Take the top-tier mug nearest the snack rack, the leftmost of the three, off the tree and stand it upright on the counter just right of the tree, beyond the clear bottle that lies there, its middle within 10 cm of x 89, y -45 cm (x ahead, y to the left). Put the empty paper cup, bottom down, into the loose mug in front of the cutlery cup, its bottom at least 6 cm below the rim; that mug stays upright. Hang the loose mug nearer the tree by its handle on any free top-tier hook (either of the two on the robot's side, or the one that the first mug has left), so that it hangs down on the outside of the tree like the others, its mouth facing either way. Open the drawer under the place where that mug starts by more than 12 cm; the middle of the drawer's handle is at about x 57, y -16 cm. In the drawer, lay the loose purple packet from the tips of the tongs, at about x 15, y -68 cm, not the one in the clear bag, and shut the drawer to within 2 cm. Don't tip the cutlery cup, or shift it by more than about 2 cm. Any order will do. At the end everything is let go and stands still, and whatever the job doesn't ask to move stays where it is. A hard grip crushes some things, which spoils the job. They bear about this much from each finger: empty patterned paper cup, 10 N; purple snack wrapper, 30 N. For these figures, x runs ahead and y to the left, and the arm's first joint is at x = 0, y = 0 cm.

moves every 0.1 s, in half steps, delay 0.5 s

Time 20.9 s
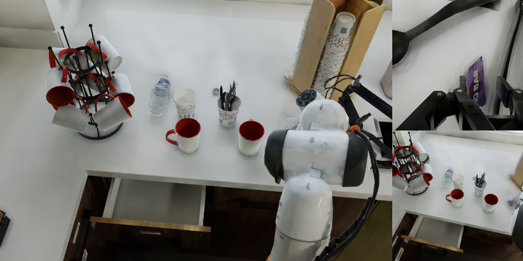C553 R635806463557582505512498401043e564683372

R501514511506496502500
R501514511506496500500
R501512511506496500500
R501512511506498500500
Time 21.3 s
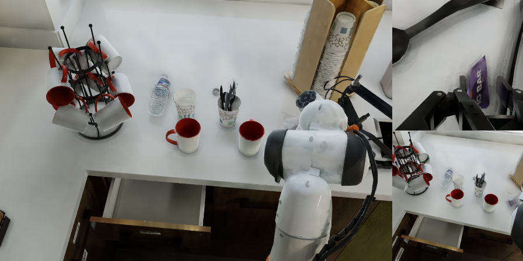C553 R635808464557582505512497401043e564684373

R503512511506498500500
R503512511506498500500
R503512511506498500500
R503512511506498500500
